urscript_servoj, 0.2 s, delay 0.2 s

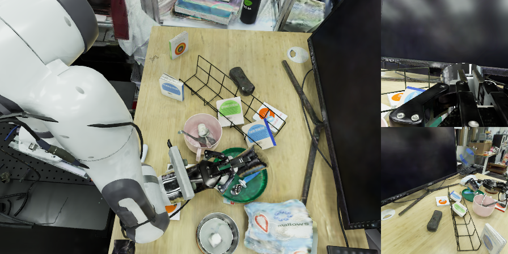R joints -29 34 -3 -138 126 85 8, 578 -99 141, 91 40 13, 40 -92 -1, 14. Camera 456 -337 797, -3 46 -89, 100 7 0
servoj([-0.5013, 0.6013, -0.0475, -2.4140, 2.2022, 1.4824, 0.1328])
rq_move(214)

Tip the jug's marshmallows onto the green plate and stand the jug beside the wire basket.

servoj([-0.4984, 0.6022, -0.0482, -2.4211, 2.1988, 1.4919, 0.1238])
rq_move(255)
